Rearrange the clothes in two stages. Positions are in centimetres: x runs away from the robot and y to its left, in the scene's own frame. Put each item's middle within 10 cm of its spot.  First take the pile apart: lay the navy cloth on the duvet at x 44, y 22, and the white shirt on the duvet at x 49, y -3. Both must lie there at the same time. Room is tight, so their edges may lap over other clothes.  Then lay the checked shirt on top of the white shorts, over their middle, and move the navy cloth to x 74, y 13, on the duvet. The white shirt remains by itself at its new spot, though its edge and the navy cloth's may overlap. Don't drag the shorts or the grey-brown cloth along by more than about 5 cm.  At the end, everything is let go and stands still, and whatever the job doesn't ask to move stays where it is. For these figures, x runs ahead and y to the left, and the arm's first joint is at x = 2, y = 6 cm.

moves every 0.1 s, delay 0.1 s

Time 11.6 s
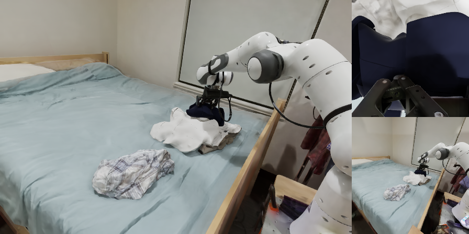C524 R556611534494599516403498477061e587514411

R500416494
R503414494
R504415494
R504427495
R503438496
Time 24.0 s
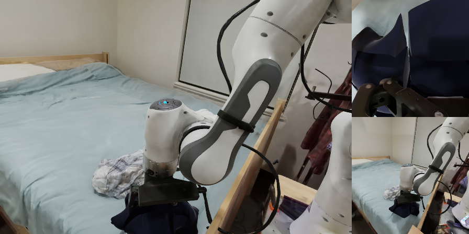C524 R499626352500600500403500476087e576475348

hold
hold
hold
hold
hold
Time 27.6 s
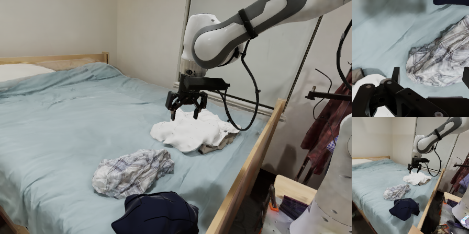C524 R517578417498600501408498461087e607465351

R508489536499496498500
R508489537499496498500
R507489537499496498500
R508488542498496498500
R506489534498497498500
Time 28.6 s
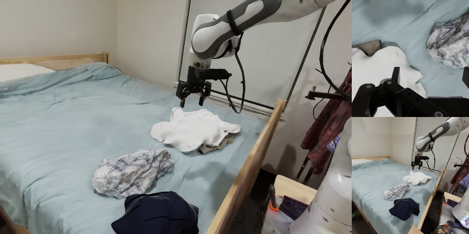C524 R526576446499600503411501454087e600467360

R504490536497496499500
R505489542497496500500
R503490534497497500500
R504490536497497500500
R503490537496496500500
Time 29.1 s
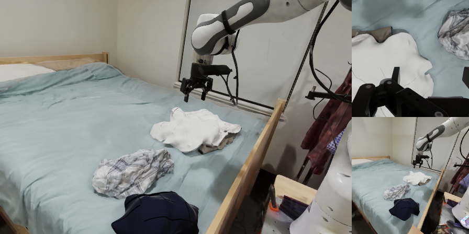C524 R530575460500600503413501450087e596470365

R504489542496496500500
R502490534497497500500
R503490537497497500500
R502490538497496500500
R504489543497496500500
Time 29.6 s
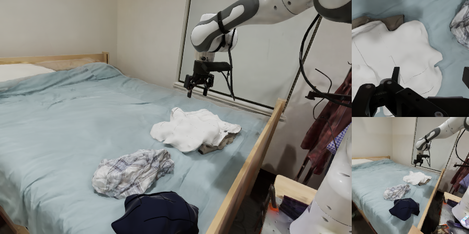C524 R533574473500600503415502447087e592473372

R502490535497496500500
R502491535496497501500
R500491533496497501500
R500491533496497501500
R500491531497497501500
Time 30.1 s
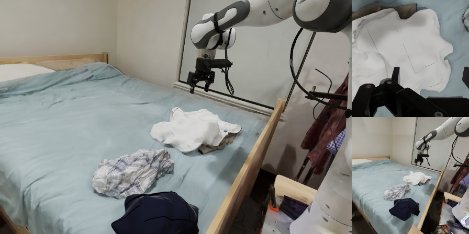C524 R537573486501600503417502444087e588478379

R498491525497497501500
R497492520497497501500
R496491516497498501500
R496491513497498502500
R496491512497499502500
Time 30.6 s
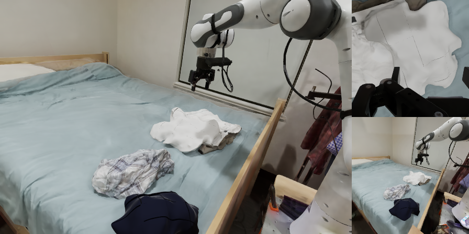C524 R539572494501600503418503442087e586482384

R497491510497499502500
R497491510497499502500
R496492509497498502500
R496492507497499502500
R495492504496499502500
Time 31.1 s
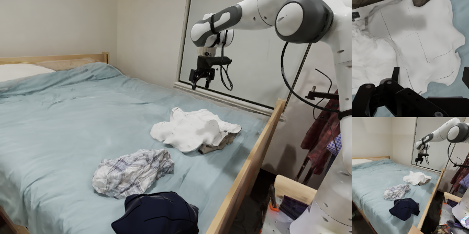C524 R539572498501600503419503441087e586484387

R494492501496499502500
R494492500497499502500
R494492499497499502500
R494492499497500502500
R495493499497500502500
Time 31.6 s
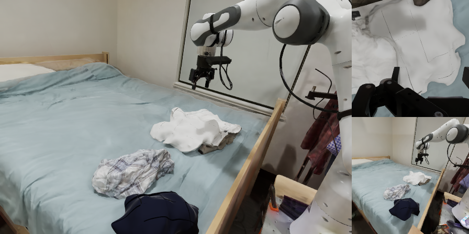C524 R539571498501600502419502441087e585486388

R496496500
R498499501
hold
hold
hold
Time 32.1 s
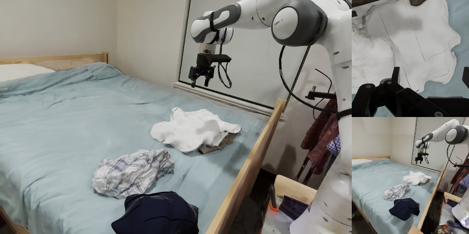C524 R538570499500600500419500441087e585486389

hold
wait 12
R497513500501503500495
R493528501501506500495
R492529501501507500500
R488540503501509500492
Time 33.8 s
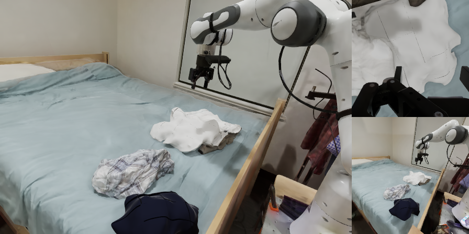C524 R538573498500600499418499443082e584488390

R485546505501510500492
R483551506502512500494
R486542506502510500500
R486543506502510500493
R485544506502511500493
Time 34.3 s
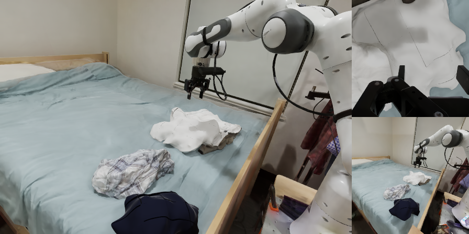C524 R534588499500600498413499451073e581493393

R484548507502512500494
R486540506503510500500
R486543507503509500494
R486544507503509500494
R486548507502510500494
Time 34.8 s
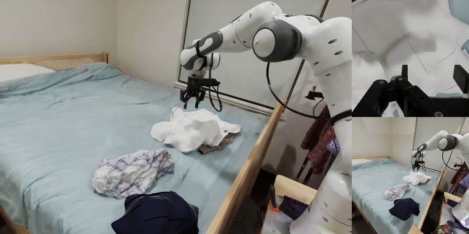C524 R531602499500600498408500461060e577499396

R489538507502508500500
R491541508502506500500
R492543509503504500500
R493542508503503500500
R493540508503502501500
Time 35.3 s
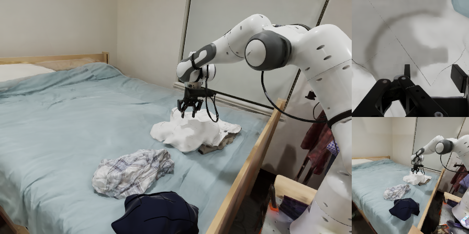C524 R529616499501600498406500465061e574505399

R494537508502502501500
R494532508502502501500
R494529508
R495523508502502501500
R495519508502502501500
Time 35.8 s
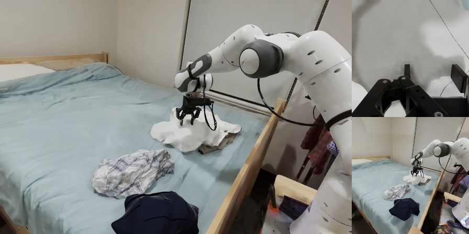C524 R529625499501600499406501465061e572509400

R495516507502502501460
R495516507502502502460
R495516506502502502460
R494516505502502501460
R493517503501501501461
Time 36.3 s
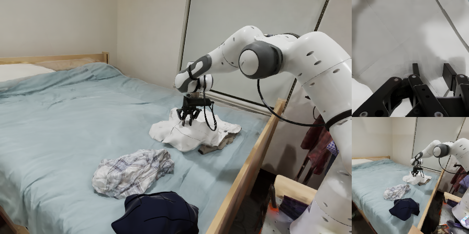C524 R529626500501600499406501466034e573510401

R493517503501501501470
R496517504501502501479
R500515505501502500489
R502513505501502500490
R502511505502502500490
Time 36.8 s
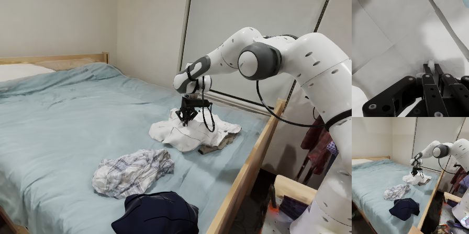C524 R527627500500600499406500466009e572511401

R502511505502502500490
R502510505
R502510505
R503510505
R503510505
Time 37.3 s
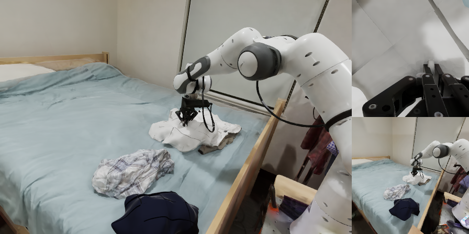C524 R527627500500600499406500466009e572511401

R503506505
R503502505
R503493505
R503484505
R503470505
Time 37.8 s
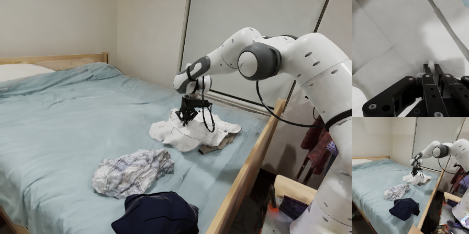C524 R527627500500600499406500466009e572511401

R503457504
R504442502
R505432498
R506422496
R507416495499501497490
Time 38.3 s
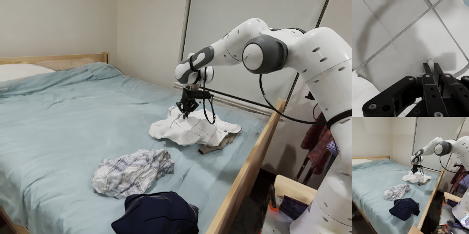C524 R526610502497600501406498467009e575504398

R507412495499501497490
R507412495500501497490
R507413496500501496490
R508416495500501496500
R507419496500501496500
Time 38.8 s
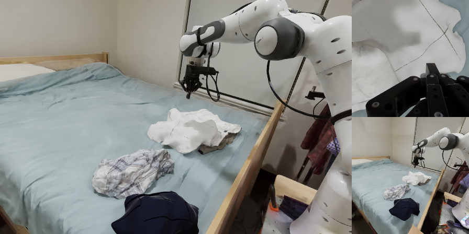C524 R526579502497600500406497466000e579495394

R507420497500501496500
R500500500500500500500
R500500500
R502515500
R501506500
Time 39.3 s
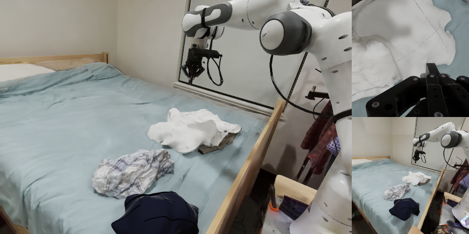C524 R526566501497600500406497465000e581493393

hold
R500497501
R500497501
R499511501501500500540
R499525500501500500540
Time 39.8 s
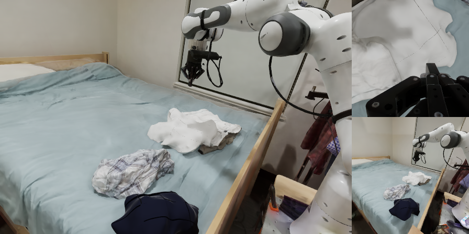C524 R525568501497600500406497465001e580493393

R500539498501500499540
R500550498500500499538
R501551497500500498529
R500551497500499498529
R500550497501499498520
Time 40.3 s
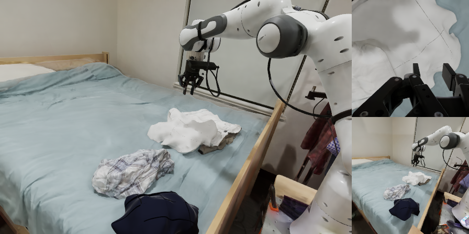C524 R525583500498600500406498466047e579496394

R500548498501499498511
R500549498501499498506
R500549498
R500546498
R500547498
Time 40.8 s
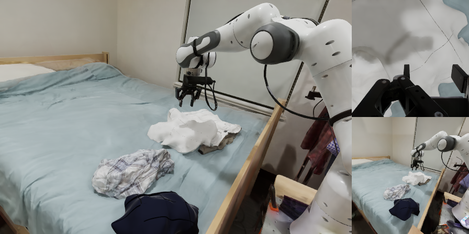C524 R524599500499600500406499465062e576500396

R500547499
R499543499
R500542500
R500538500
R500534500
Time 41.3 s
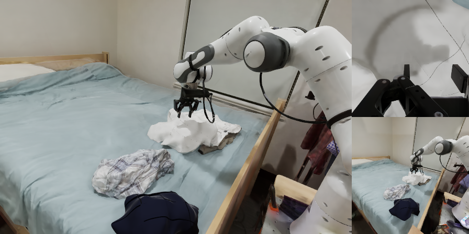C524 R524617500500600500406500466062e574506399

R500524501
R500520501
R500516501
R500514502
R500514502
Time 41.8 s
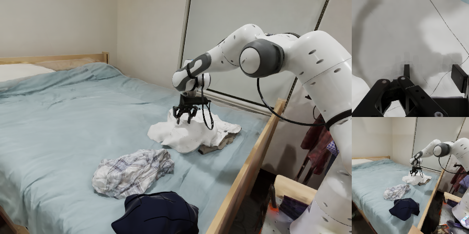C524 R524624499500600500406500466062e572510400

R500513502
R500513502
R500514502
R500515502
R500516501
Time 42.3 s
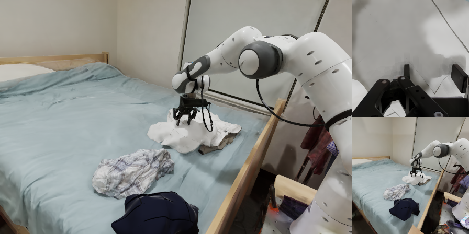C524 R524626499500600501406500466062e572511401

R501515502
R501514502
R501513502
R501513502
R501513502
R501513502
R501513502
R501513502
R501513502
R501513502
R501516502
R501519502
R501519502500499500460
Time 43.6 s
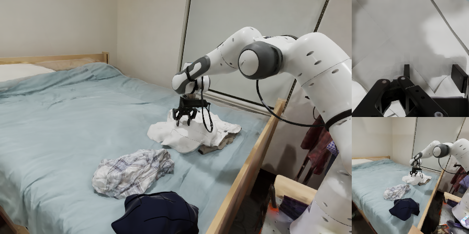C524 R524627499500600501406500466062e572511401

R501519502500499500460
R501519502500498500460
R499518501500498500460
R497518500500498500460
R496518498500498500469
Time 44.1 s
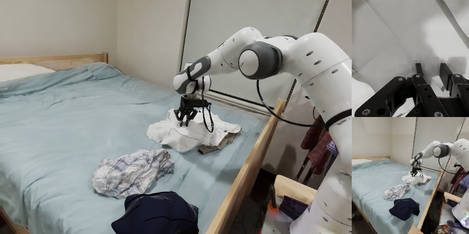C524 R525627500500600501406500467026e573511401

R495518498500498500479
R499518500500498500488
R501516501500498499490
R501516501500498499490
R502516501500498499490
